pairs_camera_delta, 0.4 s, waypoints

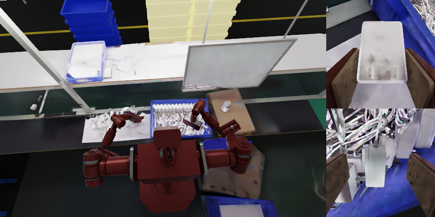R 223 157 1384, 1 48 88, 86 44 -26, 50. L -188 69 1431, 55 1 84, 79 34 -52, 35. Camera 1401, -1 -47 -88

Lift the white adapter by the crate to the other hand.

R: rotation rx=+0.3 ry=-0.4 rz=+0.4 grip=+1 | L: position x=+49 y=-52 z=-75 rotation rx=-21.0 ry=+11.6 rz=-10.8 grip=-35
